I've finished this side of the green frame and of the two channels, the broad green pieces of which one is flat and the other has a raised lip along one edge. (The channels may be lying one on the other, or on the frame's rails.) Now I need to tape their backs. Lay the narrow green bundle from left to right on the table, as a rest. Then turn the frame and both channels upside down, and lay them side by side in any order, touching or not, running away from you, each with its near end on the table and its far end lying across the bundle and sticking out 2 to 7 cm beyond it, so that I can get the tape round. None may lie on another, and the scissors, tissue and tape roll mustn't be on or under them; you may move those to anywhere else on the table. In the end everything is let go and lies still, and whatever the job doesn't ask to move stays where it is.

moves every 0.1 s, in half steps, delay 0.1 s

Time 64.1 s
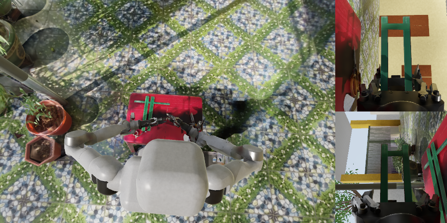C572 R498804341416500554501600501083e611739261 L499806334599500517500400501066e377738283

L503496500
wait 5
R500502500
R500504500
hold
hold
hold
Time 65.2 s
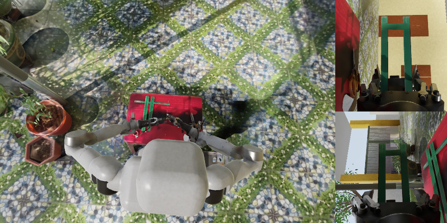C572 R498804341416501554501600501083e611740261 L500805335599500516500400501066e377738283

hold
R500500500500500500460
R500500500500500500460
R500500500500500500460
R500500500500500500460
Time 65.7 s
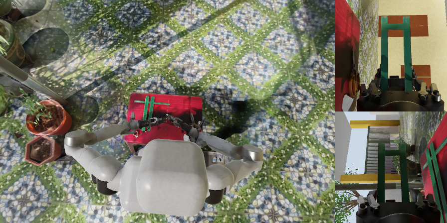C572 R498805341416501554501600501067e611740261 L500805335599500517500400500066e377738283

R500500500500500500460
R500500500500500500460
hold
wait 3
L500500500502500499515
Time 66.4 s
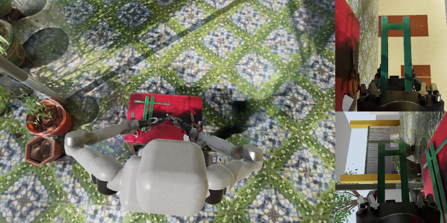C572 R498805341416501554501600501067e611740261 L500805335599500517500400500066e377738283

L500500500502498499515
R516500500 L481500503500498500511
R528502500 L464500504
R526514510500502490490 L440502509502500509500
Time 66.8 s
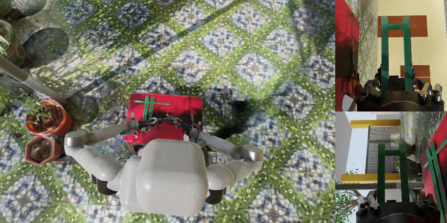C572 R499804341416500554500600501067e612739261 L498805334599499517499400500079e376738282

R511522517499502480490 L427504509503500516500
R501514517500500482490 L431500511503500516500
R496510517499500480490 L437500505501500517500
R491516518498500476490 L431502505502500522500
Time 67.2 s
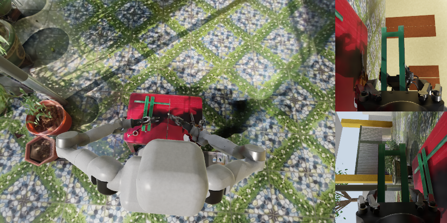C572 R501810344417513555515599499067e613736262 L484806336598510517510400499079e369729278

R487510519500500474490 L425500507504500523500
R487512519500500474490 L425498507504500523500
R486512517498500476490e499496506 L427498506502500524500
R486512517498500476490e498498507 L425498507502500524500
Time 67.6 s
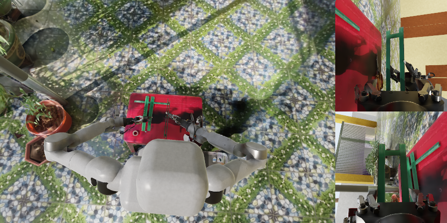C572 R499813347421527555531595497067e614734264 L470806337595524518525403498079e363720274

R484510518500500474490 L427498506504500523500
R481510518500500474490 L425498507504500523500
R483508520500500474490 L427498509504500523500
R480514519500500472490 L426496512505500527500
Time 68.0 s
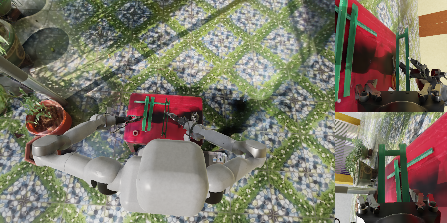C572 R496817350428543555549587496067e612734267 L455807338590540518541409497079e359710269

R478516523499500467490 L426496512504500530500
R482508515498498478490 L452492511504500520500
R483508520499498477490 L465492508503500513500
R488524523498500466490e467514538 L463496505501500514500
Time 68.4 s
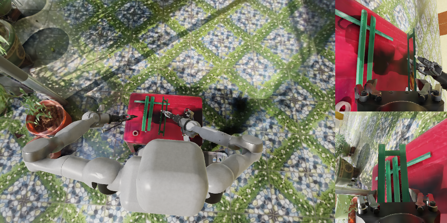C572 R493821354438557554565576494067e608734274 L443806339582554518556417495079e356703264

R475518526499500462490e453520550 L471496506502500509500
R476518528499500462490 L491496505
R476522528499500462490
R482526528499500462490
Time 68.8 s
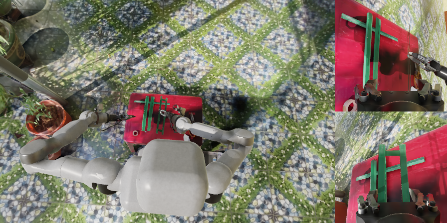C572 R489828359459575552585552493067e597737286 L439806340579558519560420495079e356702262

R486528527499500462490
R486530527498500460490
R488532526498500460490
R489532525498500460490e408520540
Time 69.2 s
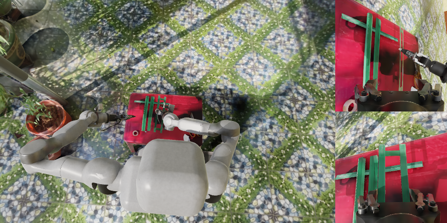C572 R486834362478583551595530492067e583739296 L439806340579558519560420495079e356702262

R496536524498502460490e406524528
R494538518499502464490
R500524513499500477490
R506522508498500488490
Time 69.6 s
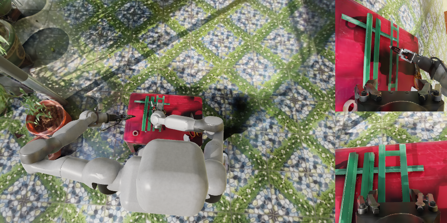C572 R484840365500587550600505492067e565743302 L439806340579558519560420495079e356702263

R509524508499502493490
R501524504 Le501490507
R501518502499500496490e485518489 Le501490507
R503514503e493518488
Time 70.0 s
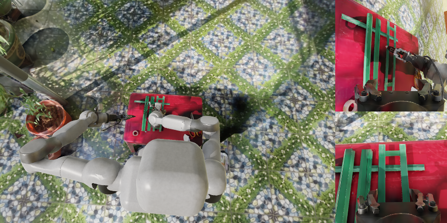C572 R484845366504587549600500492067e561744303 L439806340579558519560420494079e356701263

R501514502
R503514503
R503514503
R501512502
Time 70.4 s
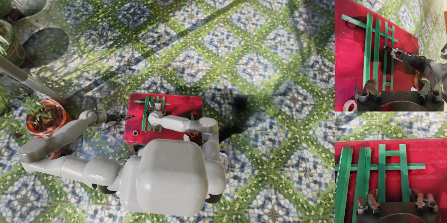C572 R484847367505587549600499492067e560746301 L439806340579558519560420495079e356701263

R502508499
hold
hold
hold
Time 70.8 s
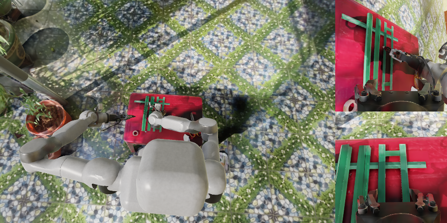C572 R484849366505587549600499492067e559747301 L439806340579558519560420495079e356701263

R501500502502500499514
R501500502502500499513
R500500500500500500512
hold
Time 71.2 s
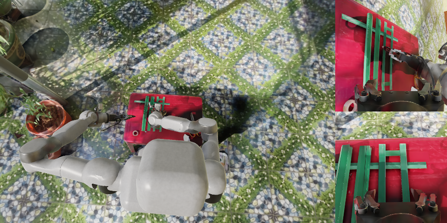C572 R484849367505587550600499492077e559747301 L439806340579558519560420495079e356701263

hold
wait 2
R501484502
R500468500
R505438493499500506500
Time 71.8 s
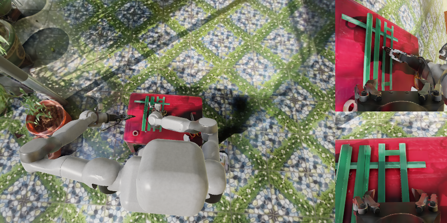C572 R485847366505587549600499492079e561746301 L439806340579558519560420495079e356701263

R509418482496500511500
R519410466491500518500e584482482
R519408453489498522500e597484469
R527418439489498525500
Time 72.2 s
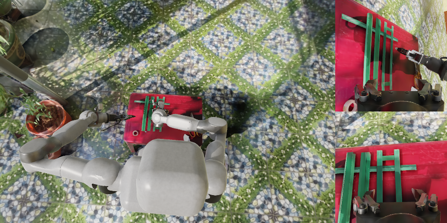C572 R488832361498589545599507491079e573742299 L439806340579558519560420495079e356701263

R526424431489496525500
R529428429489494525500
R529430429489494525500
R529438437489494525500
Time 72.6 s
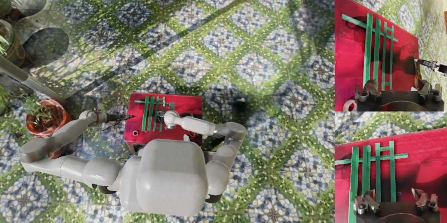C572 R495818348482591537597522491079e593737290 L439806340579558519560420495079e356701263

R524446444489494525500
R521458457491496518500
R517468468495498512500e538488458
R506482482498498507500e518500475
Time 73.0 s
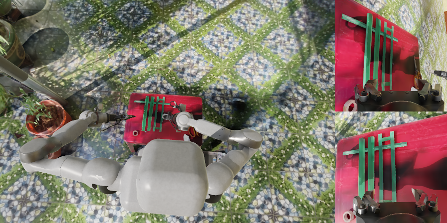C572 R500808338468590530593535492079e607731280 L439806340579558519560420495079e356701263

R502494493
R496498498
hold
hold
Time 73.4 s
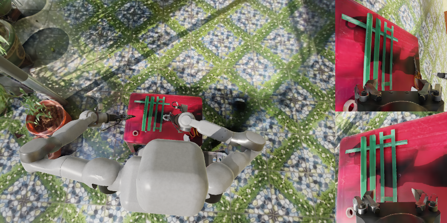C572 R501807336467590529593537492079e609731277 L439806340579558519560420495079e356701263

hold
hold
hold
hold
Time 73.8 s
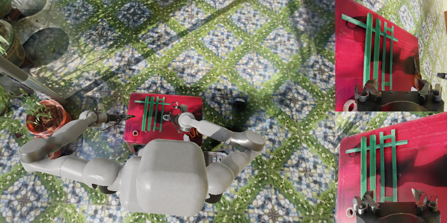C572 R501807336467590529593537492079e609731277 L439806340579558519560420495079e356701263

hold
hold
hold
hold
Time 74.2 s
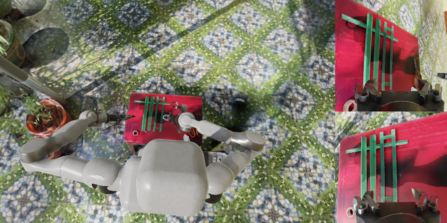C572 R501807336466590529593537492079e608731277 L439806340579558519560420495079e356701263

hold
hold
hold
hold
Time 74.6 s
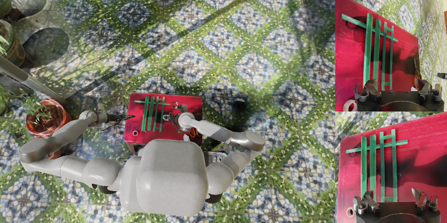C572 R501807336466590529593537492079e608731277 L439806340579558519560420495079e356701263

done
